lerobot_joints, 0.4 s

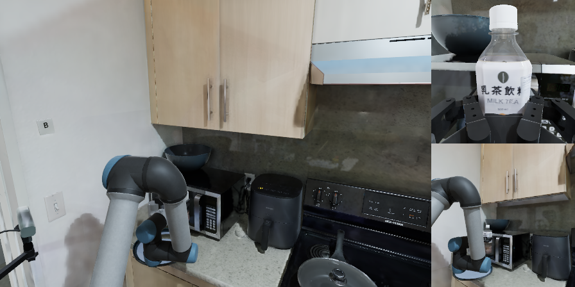R joints -171 -54 127 -253 -104 0, 587 164 253, 100 -9 0, -9 -100 -1, 52. Camera -410 -302 806, 93 28 -23, 28 -96 0
{"j1.pos": -171.4, "j2.pos": -54.4, "j3.pos": 126.8, "j4.pos": -252.6, "j5.pos": -103.9, "j6.pos": 0.1, "grip.pos": 62}

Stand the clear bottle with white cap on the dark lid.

{"j1.pos": -171.0, "j2.pos": -34.9, "j3.pos": 128.2, "j4.pos": -273.4, "j5.pos": -95.2, "j6.pos": 0.1, "grip.pos": 15}
